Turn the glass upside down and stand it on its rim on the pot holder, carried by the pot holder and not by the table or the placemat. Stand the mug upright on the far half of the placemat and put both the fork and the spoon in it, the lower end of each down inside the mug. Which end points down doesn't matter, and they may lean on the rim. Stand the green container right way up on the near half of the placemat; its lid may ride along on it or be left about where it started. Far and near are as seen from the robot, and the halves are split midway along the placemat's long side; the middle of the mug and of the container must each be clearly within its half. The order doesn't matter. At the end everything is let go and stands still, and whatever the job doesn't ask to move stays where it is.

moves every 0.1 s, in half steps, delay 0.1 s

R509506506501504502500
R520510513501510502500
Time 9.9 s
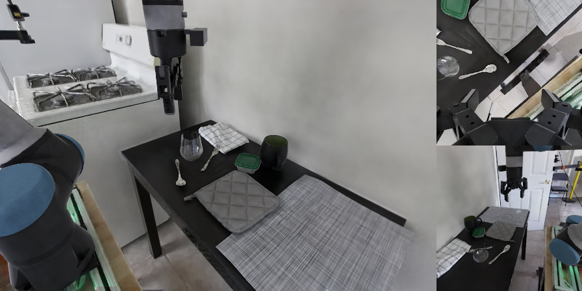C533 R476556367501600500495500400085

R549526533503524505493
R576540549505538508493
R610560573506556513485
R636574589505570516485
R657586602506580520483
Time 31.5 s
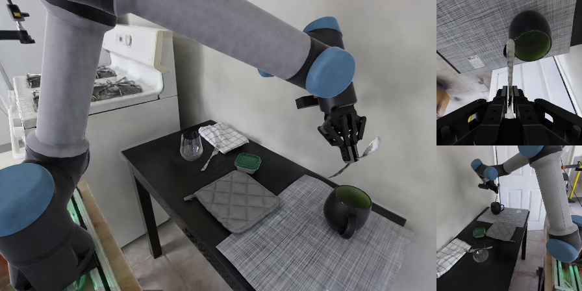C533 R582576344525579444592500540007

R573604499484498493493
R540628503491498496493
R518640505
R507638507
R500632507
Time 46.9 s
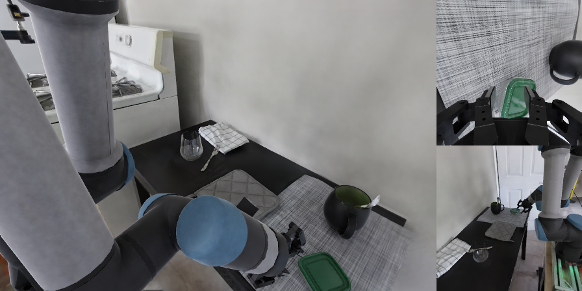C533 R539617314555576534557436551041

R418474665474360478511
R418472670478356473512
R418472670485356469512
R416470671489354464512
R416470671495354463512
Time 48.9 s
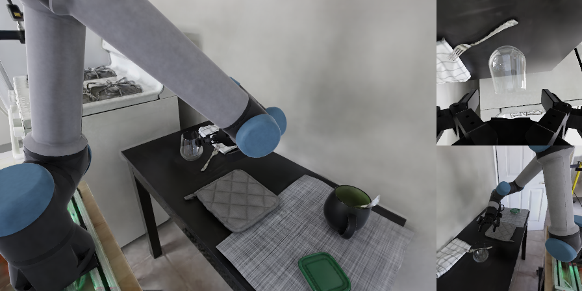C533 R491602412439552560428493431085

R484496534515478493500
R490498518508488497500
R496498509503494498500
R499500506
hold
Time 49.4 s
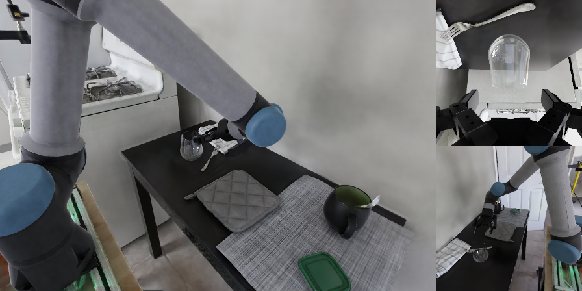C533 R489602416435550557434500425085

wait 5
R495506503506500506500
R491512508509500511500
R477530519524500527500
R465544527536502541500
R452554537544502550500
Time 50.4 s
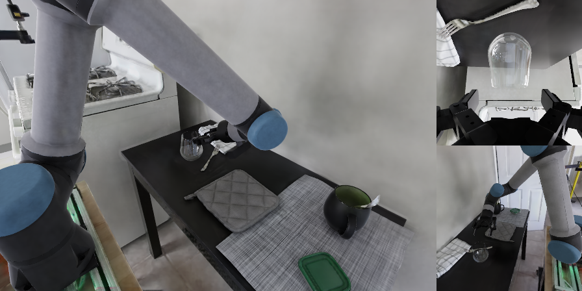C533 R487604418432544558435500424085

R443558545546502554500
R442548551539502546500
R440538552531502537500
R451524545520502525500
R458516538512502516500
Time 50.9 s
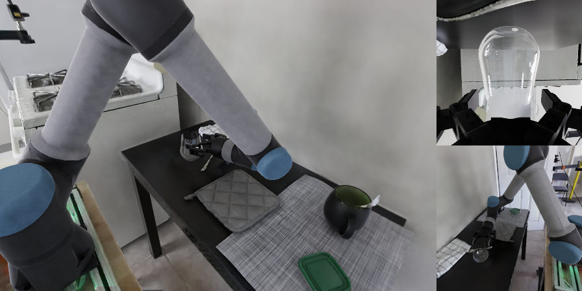C533 R478612425425512565435500424085

R471508525507502507500
R480504517
R488500510502500503492
R492500505501500502492
R494498502499500503480
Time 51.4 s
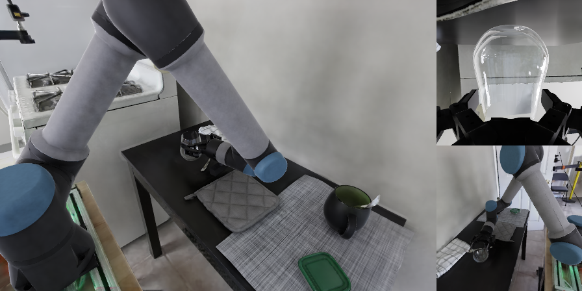C533 R475612428425508565435500424085

R497498502499500503480
R498496501500500500460
R498496501500500500460
R500486500500502500460
R500476500
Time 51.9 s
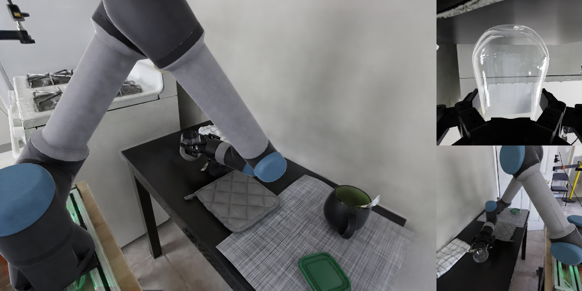C533 R474612428424507565435500424076

R500450500
R500426500
R500424500
R500428500
R502446499
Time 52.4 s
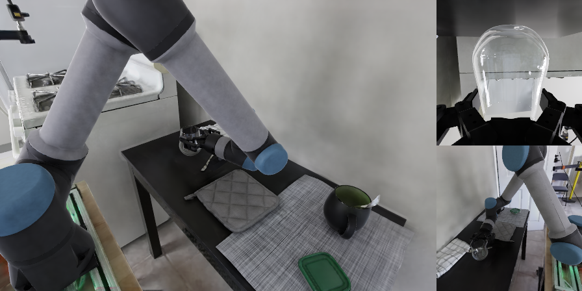C533 R474605428425507565434500424076

R502464499
R502478499
R502486499
R502490499
R502494499
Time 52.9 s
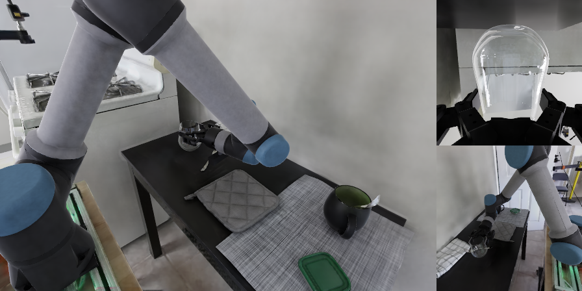C533 R474601428425507565434500425076

R502496499
hold
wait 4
R504504495506500494490
R507506489511502488490
R520508471529506470490
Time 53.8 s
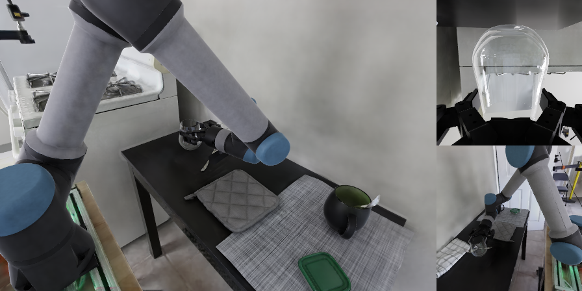C533 R475600428425507566434502425076

R530510457541510453490
R543514437558514430490
R554516424570518413490
R560518412576520400490
R565518407580520391490
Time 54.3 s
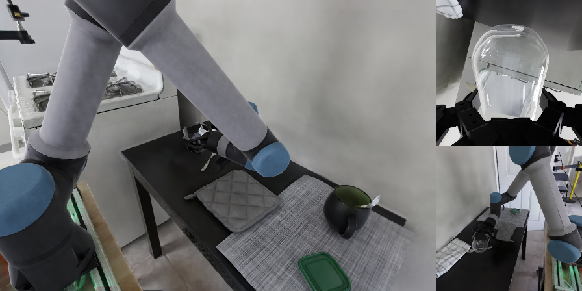C533 R480602421432511572435535433076

R567518403578520384490
R569518402576520381490
R569518402573518376490
R570518401569518374490
R570520401563516371490
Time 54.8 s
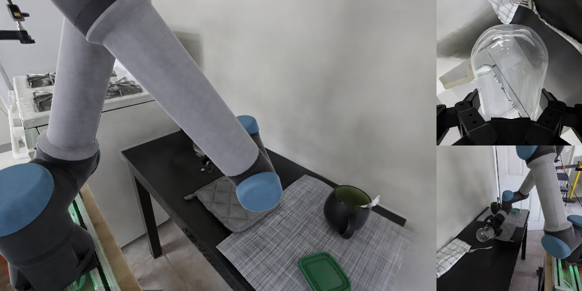C533 R490604407448514584468588465076

R569520400558516367490
R569520400551514366490
R571518399546514362490
R571518399540514361490
R571518399535514360490
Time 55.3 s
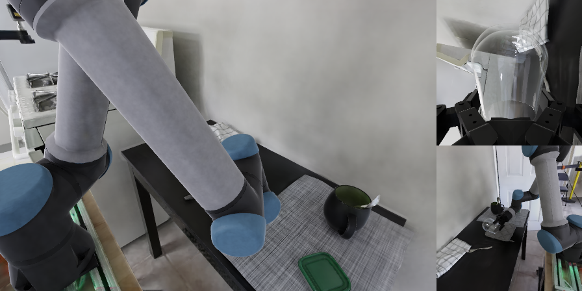C533 R501607392467517593532595494076

R571518399529512359490
R571518399526512358490
R570522401519512358490
R570524401513512359490
R558542416508510381490
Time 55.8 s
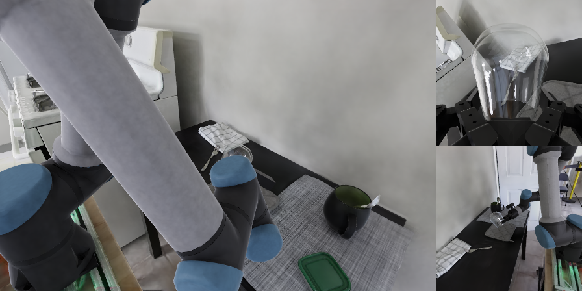C533 R512610377487519597587548502076

R548556430505508402490
R531570452503506434490
R520580471500504460490
R509572485501502478490
R503562493501500490490
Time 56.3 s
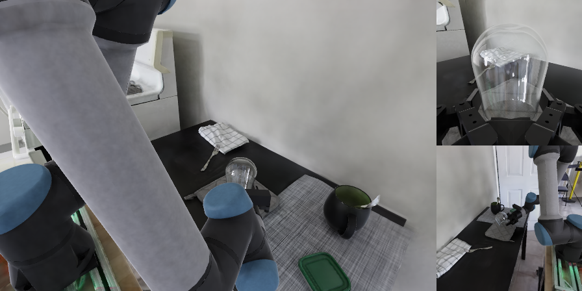C533 R519619367501519598600502498076

R501548497
R498536501
R500526500
R500518500
R500512500499500498514
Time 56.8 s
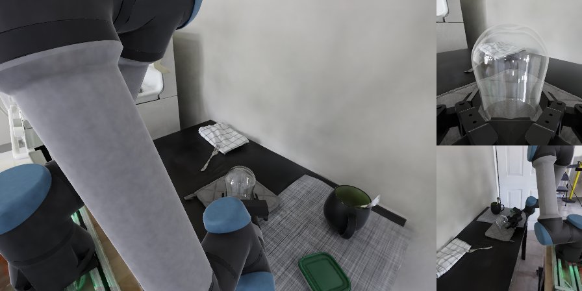C533 R519624366501519598600501498076

R500508500499500498509
R500504500499500498509
R500504500500500500509
R500504500500500500507
hold
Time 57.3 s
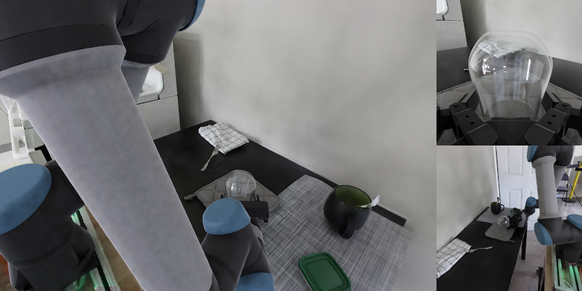C533 R519625366502519598600500498085

hold
hold
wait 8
R500496488
R500492474
R500488448
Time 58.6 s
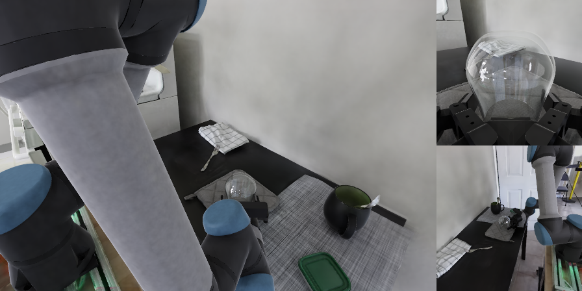C533 R519626366502519598600500498085

R501482426
R500462422493500500500
R500442425486500500500
R500402443467500500500
R500366462452500499500
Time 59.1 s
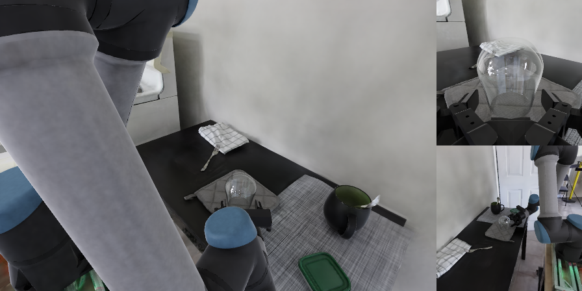C533 R519622357502521598600501498085

R489340479441492497500
R477324491435486494500
R444334505441462485491
R414348514447442479491
R399382538457414473483
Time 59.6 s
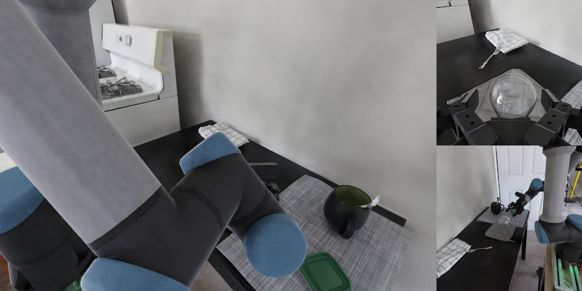C533 R516599353496548588600498506085

R390412558464392469483
R399446583471376466485
R409472600476366466485
R426492615480362468486
R437508625482360468487
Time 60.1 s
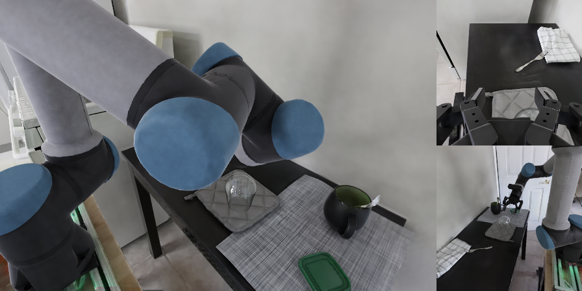C533 R501587363462566565581489558065

R449520634484358470485
R455528639486356474487
R463536644488356474485
R469542650490354476486
R478550656492354479486
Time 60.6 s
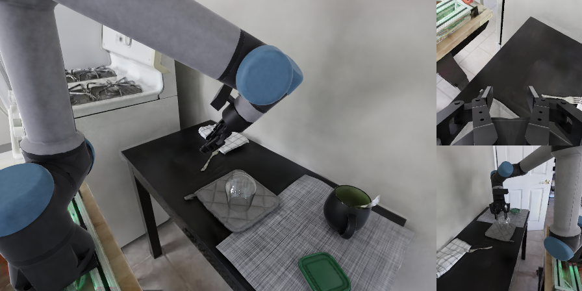C533 R493590382440577521518488598048

R485556661491354482486
R498570669490356485488
R509582676491358486488
R525594678491368489492
R538602680492376491493
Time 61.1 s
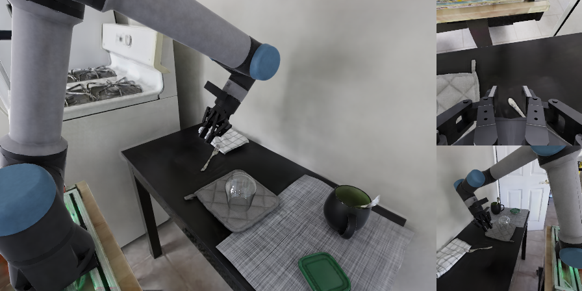C533 R492600409453583469440495580029

R542600665491394494500
R546596648492410495500
R538580616493434497500
R531562587496452498500
R520542558497470499500
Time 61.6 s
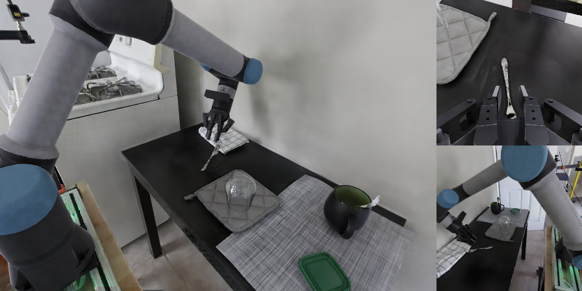C533 R498614430475582448410499543026

R512526535499482498500
R507514519499490498500
R505508511
R502504506
R500504504
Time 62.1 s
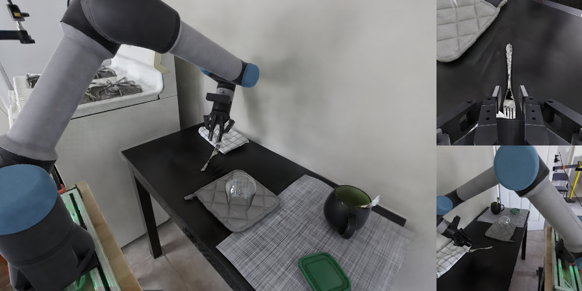C533 R500617434479582446407500536026

R500502504
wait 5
R497510492
R495520484
R489544467
R483566451
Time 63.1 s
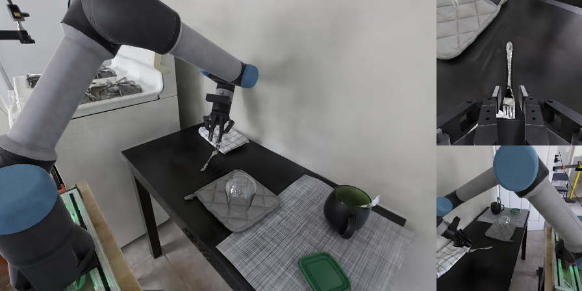C533 R500618434480582446406500535026

R483570447
R483568447
R487552456
R489536467
R493520478
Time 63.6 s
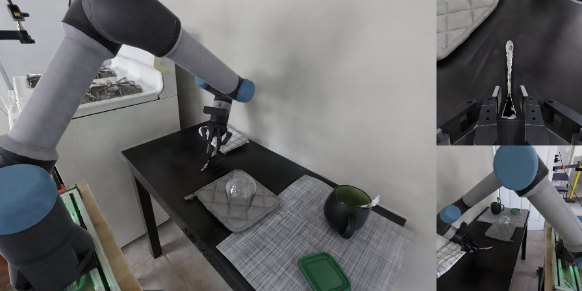C533 R497629428480582446406500535026

R496510486
R498502489500502500474
R500498493500502500474
R501496494500502500474
R501496494
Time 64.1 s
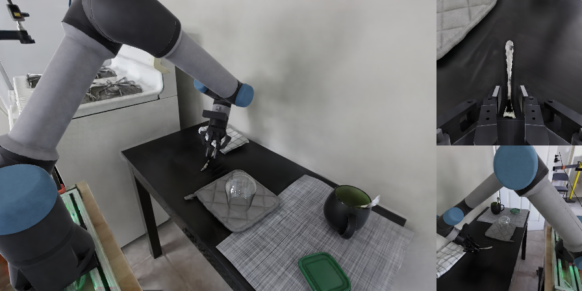C533 R496631426480582446406500535011

R500496496500502500489
R500496496500500500493
R498496497500500500493
R499496498500500500493
hold
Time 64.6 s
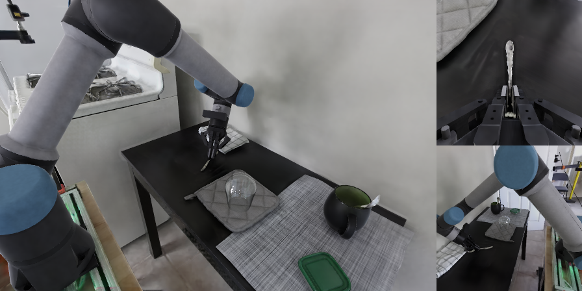C533 R496631426479582446407500536007

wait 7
R500490504
R503480508
R505456516
R508434521
R508430524
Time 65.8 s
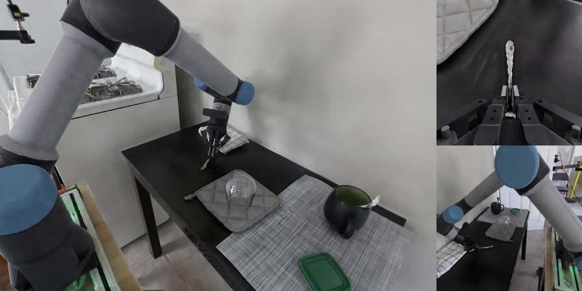C533 R497627426479581446407500536007

R507434522
R505452516
R503468512
R503482508
R502490506
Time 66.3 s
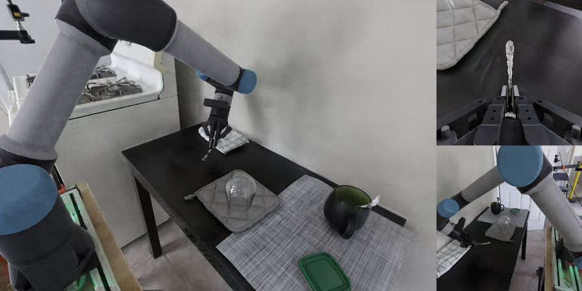C533 R498620428479581446407500536007

R500494504
R499496503
R499498503
hold
hold
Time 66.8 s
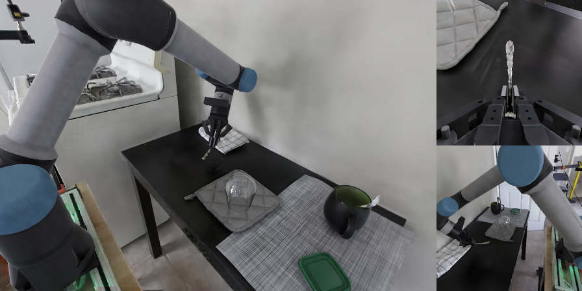C533 R498619429479582446407500536007

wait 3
R508496495503504498493
R518492487507508496493
R541480464516516492493
R562470444523526488493
R591456416532538482493
R615446394539548475493
R634436378545554470493
